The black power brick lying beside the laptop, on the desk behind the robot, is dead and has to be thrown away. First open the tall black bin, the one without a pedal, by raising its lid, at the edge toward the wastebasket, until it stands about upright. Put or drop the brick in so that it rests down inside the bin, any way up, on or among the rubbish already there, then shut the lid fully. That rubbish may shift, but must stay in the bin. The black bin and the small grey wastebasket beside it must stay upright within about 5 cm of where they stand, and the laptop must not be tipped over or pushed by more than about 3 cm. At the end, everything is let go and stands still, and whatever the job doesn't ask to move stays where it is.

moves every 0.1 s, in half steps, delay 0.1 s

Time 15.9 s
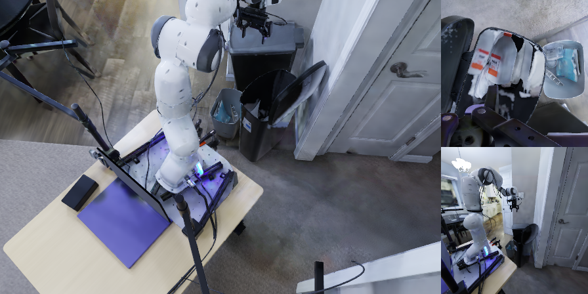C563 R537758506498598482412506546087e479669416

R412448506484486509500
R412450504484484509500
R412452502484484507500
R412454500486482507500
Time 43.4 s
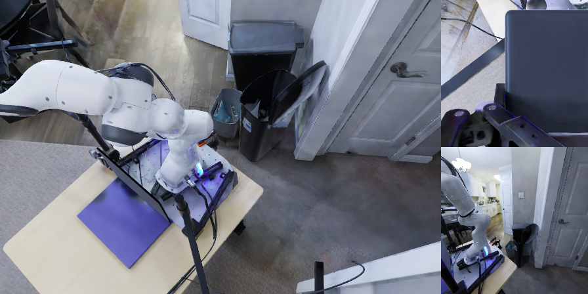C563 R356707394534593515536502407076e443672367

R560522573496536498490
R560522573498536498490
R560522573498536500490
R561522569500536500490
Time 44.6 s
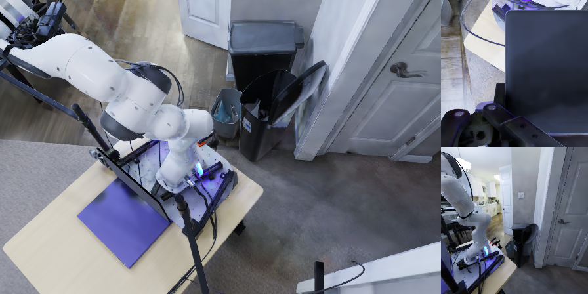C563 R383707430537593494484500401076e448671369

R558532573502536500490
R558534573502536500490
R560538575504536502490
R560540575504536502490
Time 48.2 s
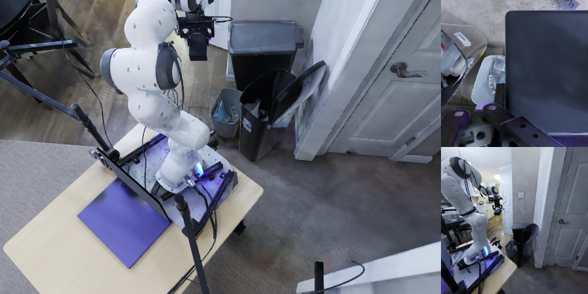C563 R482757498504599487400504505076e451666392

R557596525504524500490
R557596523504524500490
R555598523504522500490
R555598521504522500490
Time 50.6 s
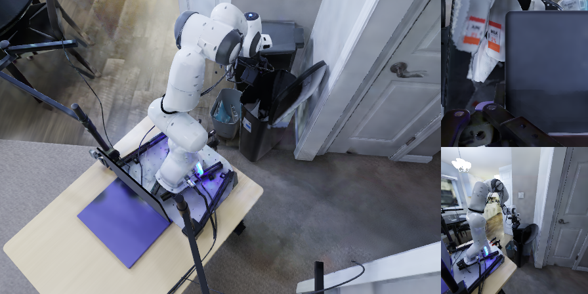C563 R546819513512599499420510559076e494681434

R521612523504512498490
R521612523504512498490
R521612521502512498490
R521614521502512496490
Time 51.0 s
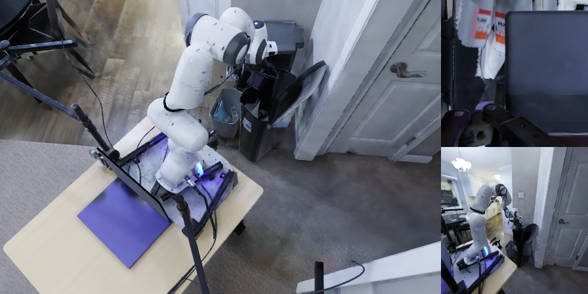C563 R556831515515599500424511564076e501689441

R519614521502512496490
R515618521502510496490
R513620519502510498490
R511622517502508498490
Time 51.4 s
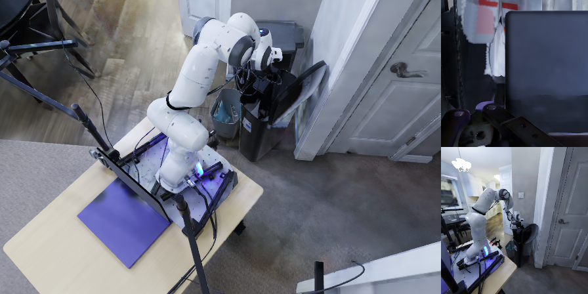C563 R565842517517598501429512570076e506699447

R509626514502508498490
R507628512502506498490
R504630510
R498632508502504500490
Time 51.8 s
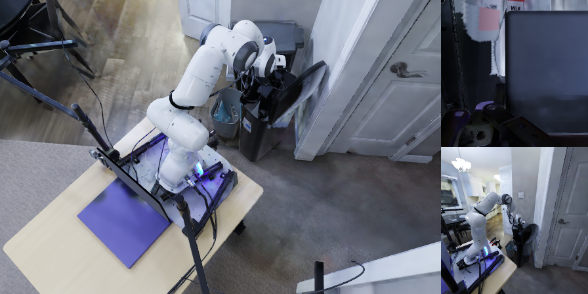C563 R572855518519598501433513573076e511710452

R496632506
R494634506
R486612505502502502490
R482612503
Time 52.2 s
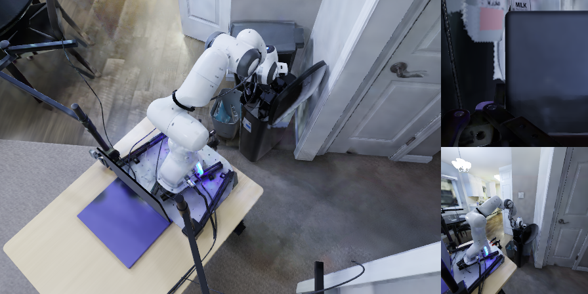C563 R578869518521598500434514574076e514722455

R482616501
R482624499
R478612499
R478618497
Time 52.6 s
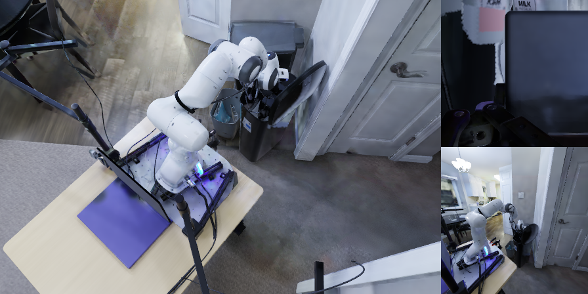C563 R581880517521598500434514574076e517733457

R476618497
R476614497
R474608497
R472596499
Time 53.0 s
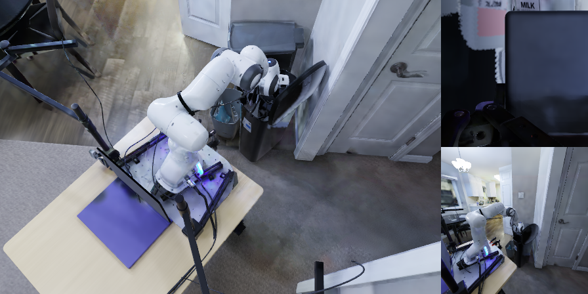C563 R584890516521598500435514575076e518744456

R468584498
R466576500
R464568498
R460564498
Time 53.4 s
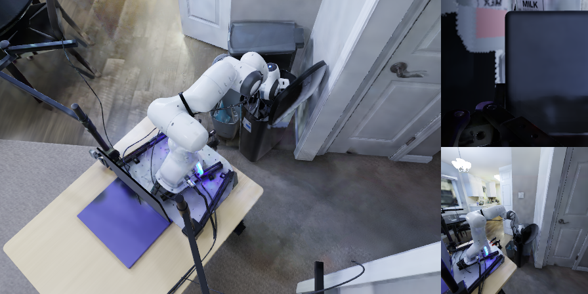C563 R586897516522598501435514575076e519752456

R458562496
R456562494500498506490
R456562492500498506490
R454558492500498506490
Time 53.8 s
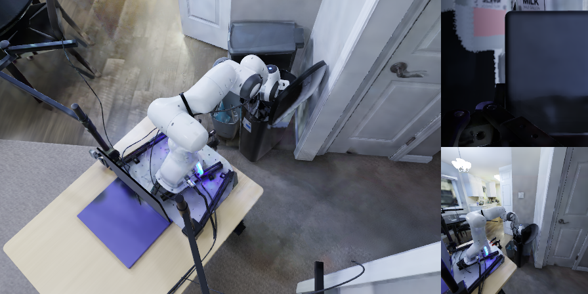C563 R587900517522597502435514575076e519756455

R454552492498498506490
R454548492498498506490
R452544492498498508490
R452542490498498508490
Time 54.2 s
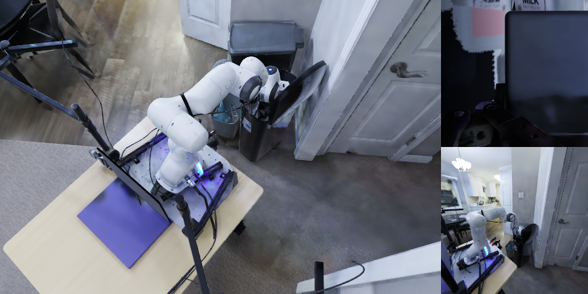C563 R587902517523597502436513575076e519758455

R451542488498498508490
R452538490498498506490
R462526496
R476510501
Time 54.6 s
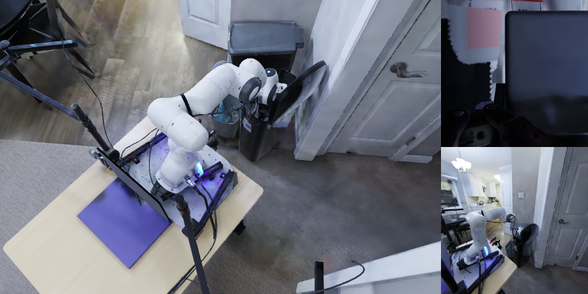C563 R583907515520598501435513575076e518760455

R492498504
R504490502
R508490498
R506490496
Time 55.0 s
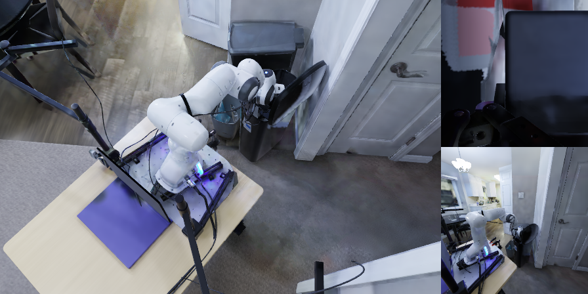C563 R580908516520598501434512574076e517761456

R504492494
R502492494
R500494494
R498496496
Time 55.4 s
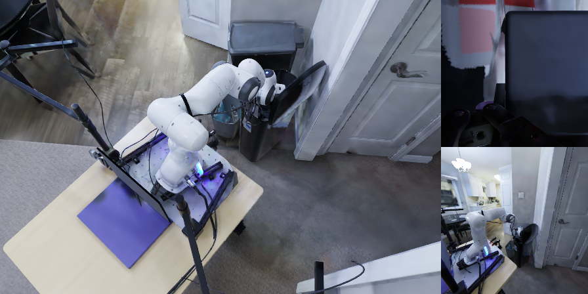C563 R581908516520598502435512575076e518761455

R496498498
hold
hold
hold
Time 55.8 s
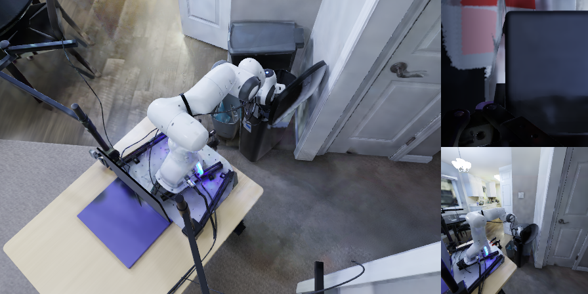C563 R581907516520598501435512575076e518760456

hold
hold
hold
R500500502500500500514
R502500502500500500512
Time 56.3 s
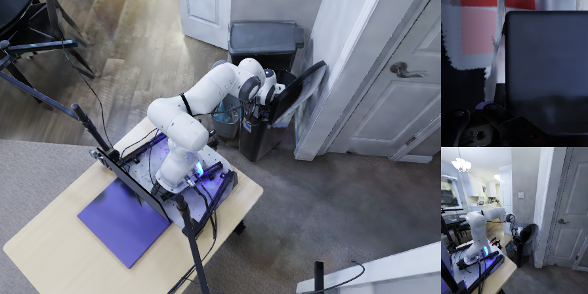C563 R581907516520598501435512575076e518760456

R502500500500500500512
R500502498498500500506
R496510494
R493514490
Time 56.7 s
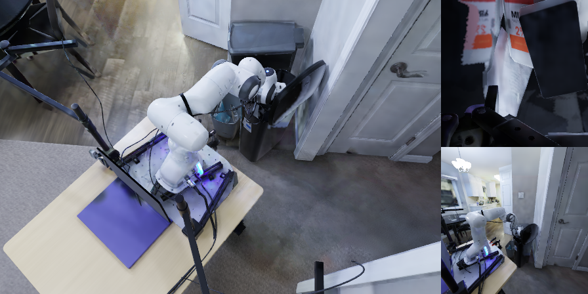C563 R582905517520598502435512575087e518759456

R493514490
R496512492
R498510496
R500508498
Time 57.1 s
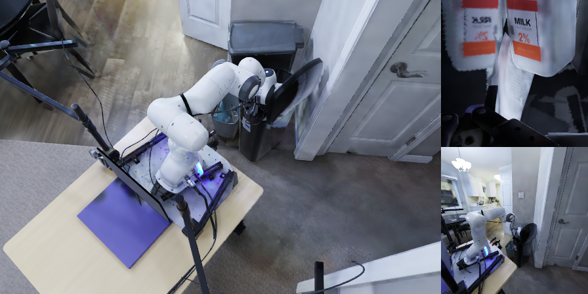C563 R581906516520598501435512575087e518759456

R502506500
R500478506
R498450510
R493406514
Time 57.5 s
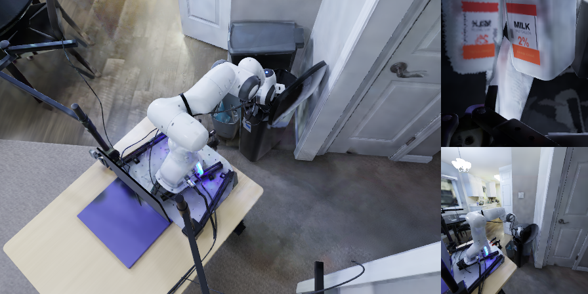C563 R581907516520598501434513574087e517758456

R485368513
R475338511
R468320504
R466362490
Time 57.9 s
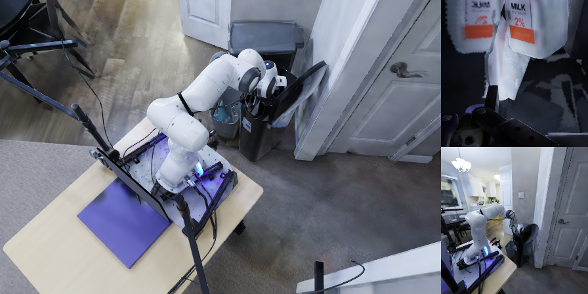C563 R581892521521598502433513574087e517747458

R461362484498504504500
R459360482498504504500
R457344486498504504500
R454328492498504504500
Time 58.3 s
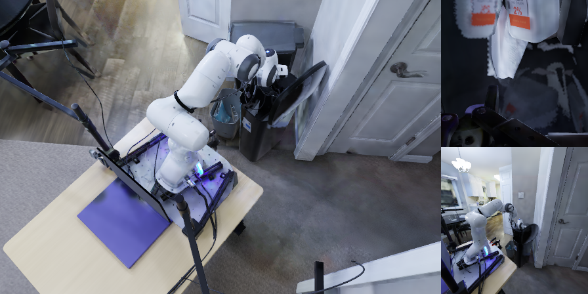C563 R579873523522598502433513573087e514730458

R458366490498504504500
R456364490500504506500
R454362492500504506500
R457348488502504504500
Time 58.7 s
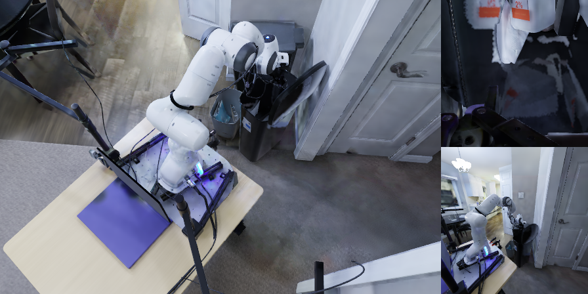C563 R577854524522598501433514573087e510713455

R461332486
R465324470502502502500
R470324456502500502500
R477330439502496500500
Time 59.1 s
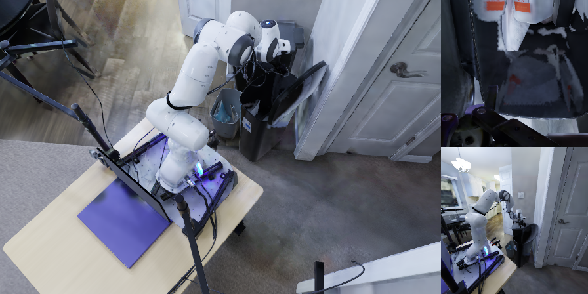C563 R576832524523597501434515574087e504699448

R484336425504494498500
R492346410504494496500
R499354402506494496500
R503370400504494496500
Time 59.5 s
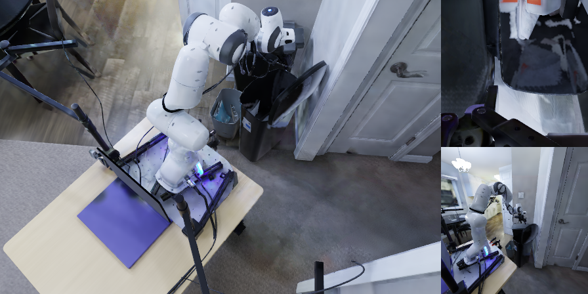C563 R578809517526596503433516572087e498685437

R505386406504494496500
R511416408504494498500
R516442415504494498500
R509468436
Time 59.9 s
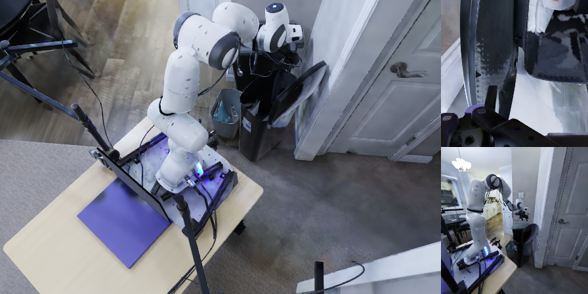C563 R582793504530595504432518571087e492676426

R513488447
R514498459
R518504463506498500500
R520502467508498500500
